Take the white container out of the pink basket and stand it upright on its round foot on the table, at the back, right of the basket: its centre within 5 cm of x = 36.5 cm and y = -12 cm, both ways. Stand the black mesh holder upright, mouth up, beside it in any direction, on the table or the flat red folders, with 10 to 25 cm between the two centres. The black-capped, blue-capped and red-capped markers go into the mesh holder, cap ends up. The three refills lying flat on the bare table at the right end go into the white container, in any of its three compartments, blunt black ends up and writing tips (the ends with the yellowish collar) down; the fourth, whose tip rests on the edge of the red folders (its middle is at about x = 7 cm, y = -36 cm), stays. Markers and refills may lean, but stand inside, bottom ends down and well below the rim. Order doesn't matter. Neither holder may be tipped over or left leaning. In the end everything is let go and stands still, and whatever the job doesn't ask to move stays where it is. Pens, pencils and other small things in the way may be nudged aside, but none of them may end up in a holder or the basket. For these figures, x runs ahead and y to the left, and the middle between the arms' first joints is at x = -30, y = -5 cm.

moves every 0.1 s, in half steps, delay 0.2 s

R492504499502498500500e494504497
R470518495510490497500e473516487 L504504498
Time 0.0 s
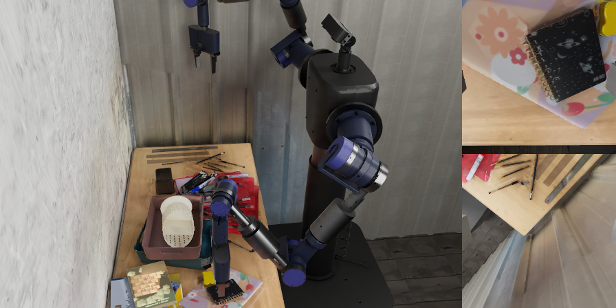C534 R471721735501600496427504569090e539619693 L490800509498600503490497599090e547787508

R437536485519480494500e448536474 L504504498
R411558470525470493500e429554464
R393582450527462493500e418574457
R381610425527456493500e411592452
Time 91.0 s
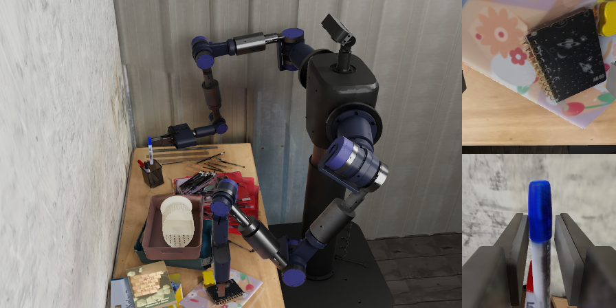C534 R412784687407500464464506593016e471698712 L490800509498600502490497599090e547787508

R500528500
R500528500
R500530500
R500530500
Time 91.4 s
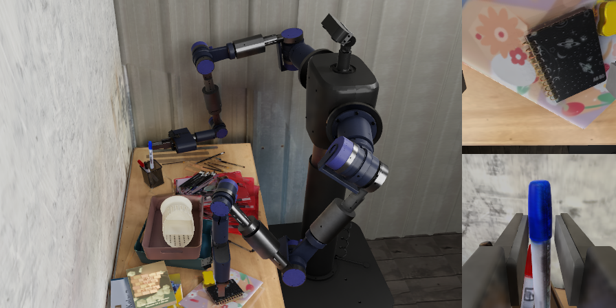C534 R412790687407500464464506593016e471704712 L490800509498600502490497599090e547787508

R500530500
R502530500
R502530500
R500528500
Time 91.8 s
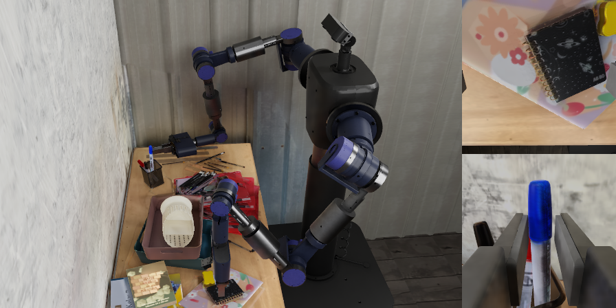C534 R412795687407500464464506593016e472710712 L490800509498600502490497599090e547787508

R500524500
R500520500
R500512498500500500514
R500504498500500500511
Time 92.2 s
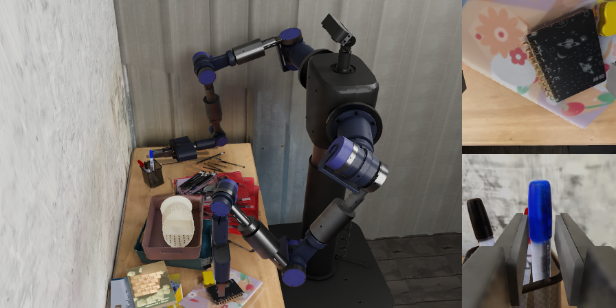C534 R412801687407500464464506593016e473714712 L490800509498600502490497599090e547787508

hold
hold
hold
hold
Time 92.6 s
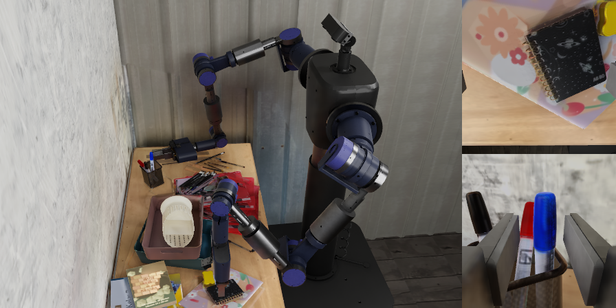C534 R412802687407500464464506593028e473715712 L490800509498600502490497599090e547787508

R523458511
R546414519
R553404530500514500486
R554416540500528500486
R552426540498532500494
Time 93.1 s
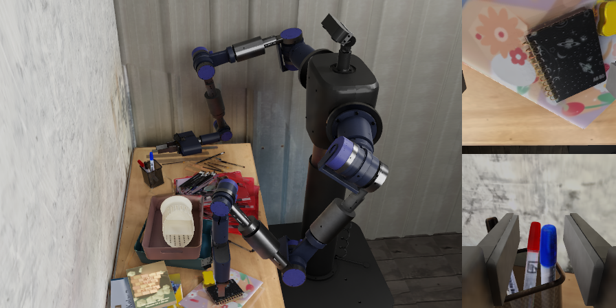C534 R419791690406500466466507594024e472708712 L490800509498600502490497599090e547787508

R548434539500532500500
R543440535500532500500
R539446532500532500500
R535454528500532500500
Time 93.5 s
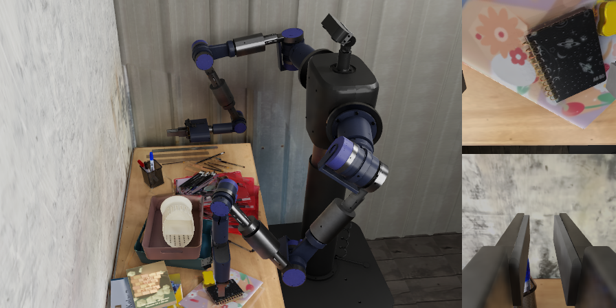C534 R430776698401501488488507599015e471698713 L490800509498600502490497599090e547787508

R531460525498532500500
R526468521498532500500
R520472518500532500500
R511486509500520500500
